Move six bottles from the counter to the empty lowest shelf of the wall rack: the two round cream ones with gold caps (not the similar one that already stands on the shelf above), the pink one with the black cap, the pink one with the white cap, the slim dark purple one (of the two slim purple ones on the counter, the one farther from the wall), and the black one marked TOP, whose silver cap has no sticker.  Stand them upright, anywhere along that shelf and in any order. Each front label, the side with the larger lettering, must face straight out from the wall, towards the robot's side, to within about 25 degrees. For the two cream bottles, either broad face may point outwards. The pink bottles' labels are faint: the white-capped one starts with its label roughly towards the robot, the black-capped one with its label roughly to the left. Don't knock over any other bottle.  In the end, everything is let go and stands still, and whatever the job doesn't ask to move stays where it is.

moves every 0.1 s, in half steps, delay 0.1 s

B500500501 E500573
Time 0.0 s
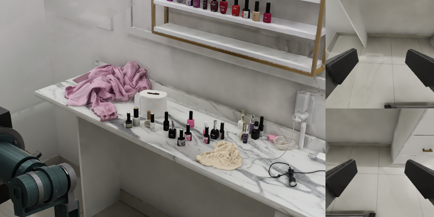C525 R527803603547569556576502435080e440756495 L372802735547568556576500435080e278756633 E500524

L506500495 E500573
L506498495 E500527
L503498497
hold
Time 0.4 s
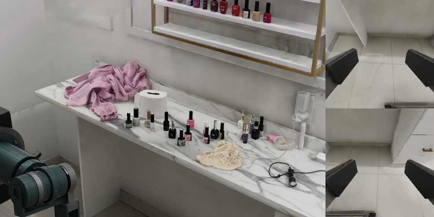C525 R527803603547569555576502435080e440756495 L371802735547568556576500435080e278756633 E500537

R498494504 L511494491
R498490507500498497500 L520488486502502499500
R499492506 L515490490
R498492504502500499494 L515490490500504497492
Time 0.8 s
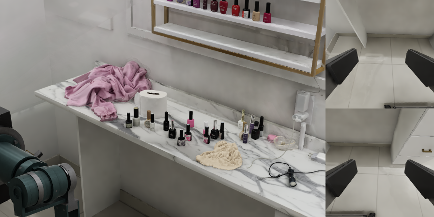C525 R527802604547569556576501435080e440756495 L374801734548568556575501434080e279756632 E500537

R498490507502500499494 L521484488500504497492
R499488508502498499500 L520484486502504499500
R498488510 L520484486
R498488507500498497500 L520486486502502499500
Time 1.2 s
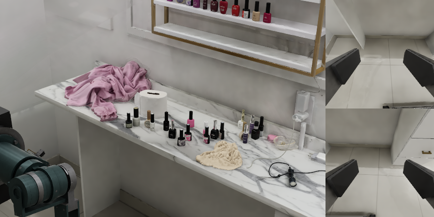C525 R526800605547568557576501435076e440756496 L377798732550567555574500433073e279756632 E500537

R496488508503498497500 L523484486502504499500
R498492507 L517488489
R495472519505498496495 L538472474503506497500
R491450533508494494495 L563452457506510495500
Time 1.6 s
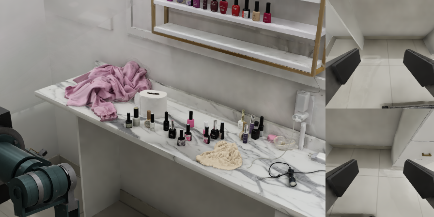C525 R526797607548566558577500436074e440756496 L382795728552566554572500431072e281756631 E500537

R489444540509494492493 L574446451505510493492e518500503
R489444540511494491494 L572446453505510493492e515500511
R488442542509494492494 L575446450505512493494
R491444539509494492495 L574446451505512493500
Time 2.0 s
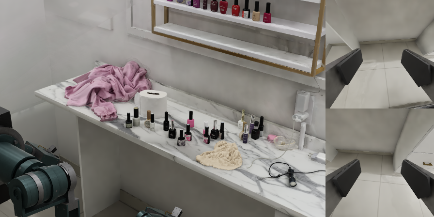C525 R524785615549559565580501440066e440756498 L397784718559562553567501425064e286756631 E500537

R489442540512494493493 L574446451505512493494
R488444539509494492494 L571446451505510493495e524498522
R489444540509494492494 L571444451505510493495e523496533
R489444540510494494495 L572446453505512493500
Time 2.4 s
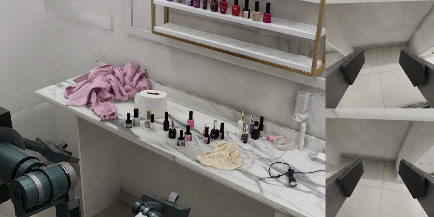C525 R521773624549551571583500443058e441756502 L413773708566557550560500420056e293756632 E500537

R489444540510494494494 L572444453505512493494
R489442540509492492494 L572444453503512495495e537492532
R489442540510492494493 L572446453502512493495e535490541
R489442540510494494495 L572442453505512493500
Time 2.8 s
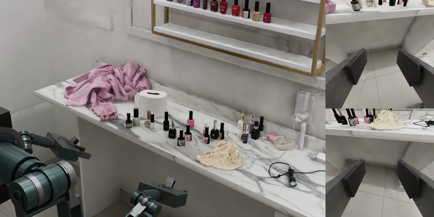C525 R519761633547542577585501448050e443755506 L428761698572552545553500415049e301755637 E500537

R489442540510494494494 L571444451505510493494
R489442540510494494495 L573442450504510492495e544482537
R489442540510494494493 L574444451504512492494e544478552
R489442540510494494494 L572442453505512493495
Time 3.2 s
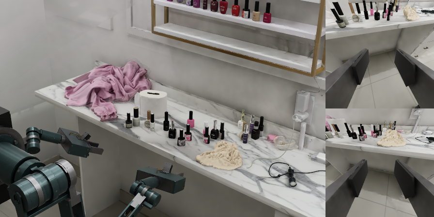C525 R517748642545534582588501452042e446754511 L443750687578547541547500411041e310751643 E500537

R489444540510494494494 L572444453505510493495
R488444539510494494495 L572442453504512492500e552470537
R492464525507496496495 L547462466501508494495e531474547
R496484511 L524474485
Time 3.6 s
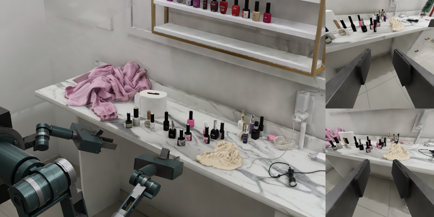C525 R515737650543525587590500455035e449753516 L458739678583542535539499408034e320746649 E500537

R498490507 L515488490502502499500
R499490506502498499500 L514488491e508488525
R499492506 L512488493e507486530
R498494504502500499500 L512488493502502499500
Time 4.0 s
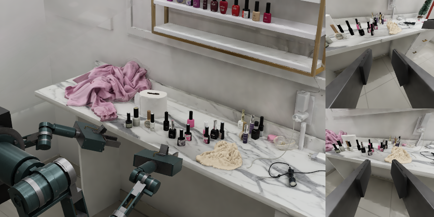C525 R514735652542524588590501457033e449753517 L461736675584541535538500408032e323744653 E500537

R498494504 L511492491
R498496504 L509492492502502499500
R498494504502500499500 L508492494e504492515
R498494504 L508494494e504490517
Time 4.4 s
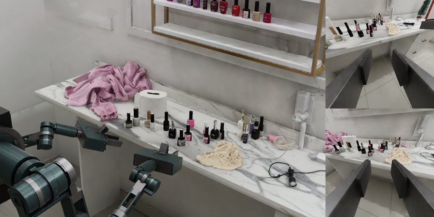C525 R514733652542523588590501457033e450753518 L463735674585541534537500407031e324742655 E500537

R500496503 L509492495500502500500
R498496501 L506492495
R498498501 L505494496
R500498503502498499500 L505496496500502497500
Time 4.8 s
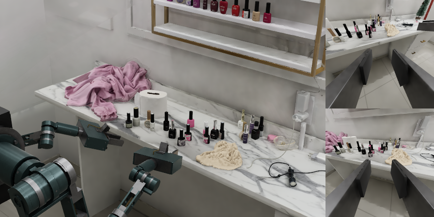C525 R514733653542522588590501457033e449753518 L465734674585541534537500407031e326741657 E500537

R500496503 L505494496
L505496496
R498496501 L506496495
R500496503 L506496495
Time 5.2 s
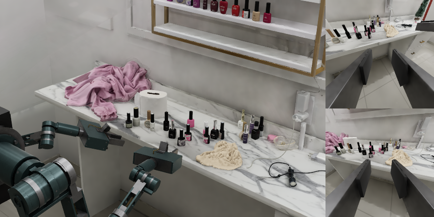C525 R513732653542522588590501457033e450753518 L466733673586540533536500407031e326741657 E500537

L506494495e503494510
R498496501 L506494495e503492513
R498496501 L505492496502502499500
L505494496
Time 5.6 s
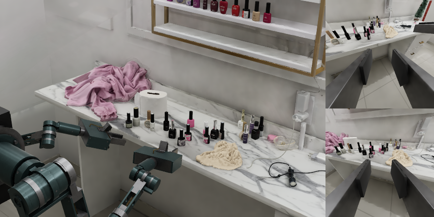C525 R513732654541522588590501457033e450752519 L467732672586539533536500407031e327739658 E500537

R501498502 L505496496
L502498496
hold
hold
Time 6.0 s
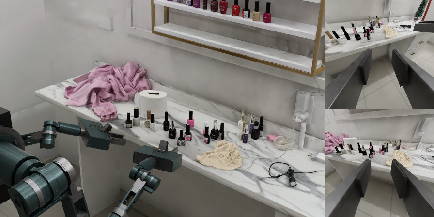C525 R513731654541521588590501457033e450752519 L467732672586539533536500407031e328739659 E500537

hold
B505500500
B510499500
B515499499
B518498499
B519498499
B519497499
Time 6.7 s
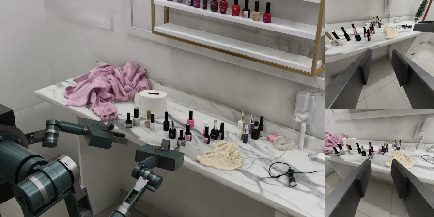C525 R516731656541521588590501457033e453752521 L470732674586539533535500407031e330739661 E500537

B519497499
B519497499
B518497499
B518497499
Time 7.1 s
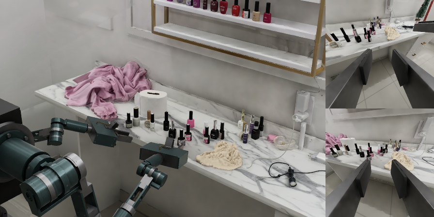C525 R519731660542521588590501457033e456752525 L473732678586539533535500406031e333739665 E500537

B518497499
B519497499
B519497499
B519497499
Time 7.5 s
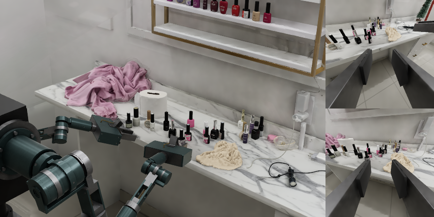C525 R523731663542521588590501457033e460752528 L477732681586539532535500406031e337739668 E500537

B519498499
B519498498
B519498499
B519497499
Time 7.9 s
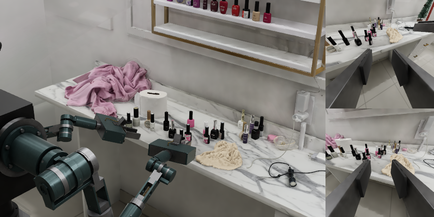C525 R527731666542521588590501457033e463752532 L481732684586539532535500406031e341739672 E500537

B518497499
B518497498
B518497499
B519497499
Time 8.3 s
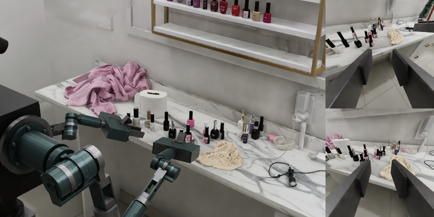C525 R531731669542521588590501457033e467752535 L485732688586539532535500406031e345739675 E500537

B519497499
B519497499
B519497499
B518497499
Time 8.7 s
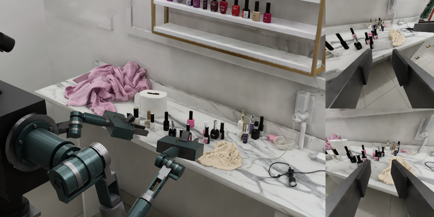C525 R534731672542521588590501457033e470752538 L489732691586539532535500406031e349739679 E500537

B518497498
B518497498
B519497498
B519497499
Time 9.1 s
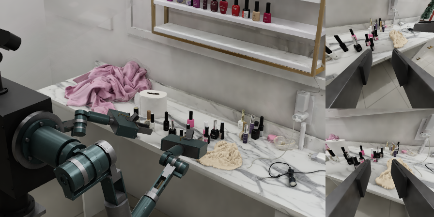C525 R538731675543521588590501456033e474752541 L492732694586539532534500406031e352739682 E500537

B519497499
B519497499
B519497499
B519497499
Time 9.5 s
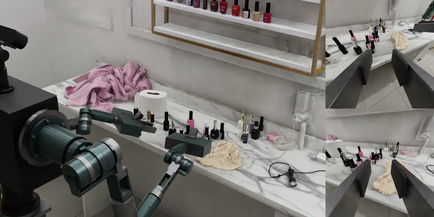C525 R542731678543521588590501456033e477752544 L496732697586539531534500406031e356739686 E500537

B519497499
B518497498
B518498498
B518498499
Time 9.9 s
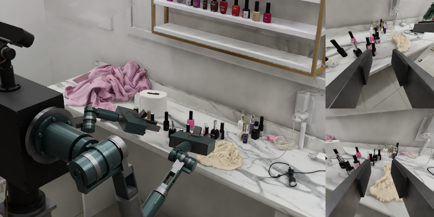C525 R546731682543521588590501456033e481752548 L500732700586539531534500406031e360739689 E500537

B519498499
B519497499
B519497499
B519497499
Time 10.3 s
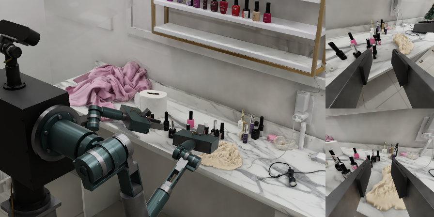C525 R550731685543521588590501456033e484752551 L504732704586539531534500406031e364739693 E500537

B519497499
B519497499
B519497499
B518497498
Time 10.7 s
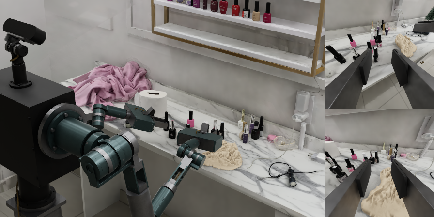C525 R554731688543521588590501456033e488752554 L508732707587539531534500406031e368739696 E500537

B518497498
B518497499
B519497499
B519497499
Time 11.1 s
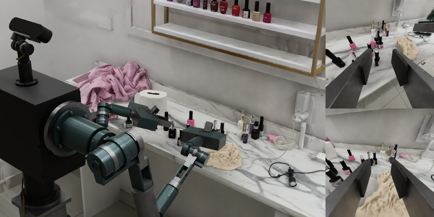C525 R557731691543521587589501455033e491752557 L512732710587539531533500406031e372739700 E500537

B519497498
B519497499
B519497499
B519497499
